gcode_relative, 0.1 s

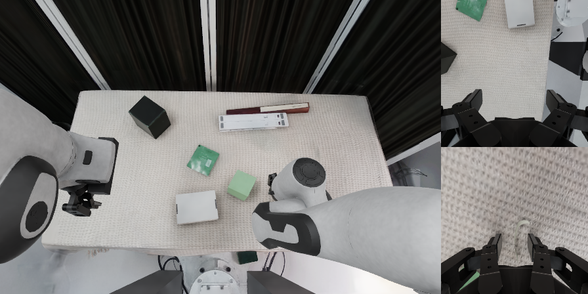R 358 -197 24, 0 0 -100, -95 -31 0, 36. L 337 251 323, 2 3 -100, -100 1 -2, 85. Camera 216 -2 849, 37 -1 -93, 1 -100 2

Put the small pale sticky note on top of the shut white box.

T1 G91 G1 X-0.1 Y-0.1 Z0.3 A0.0 B0.0 C0.0 S0.0
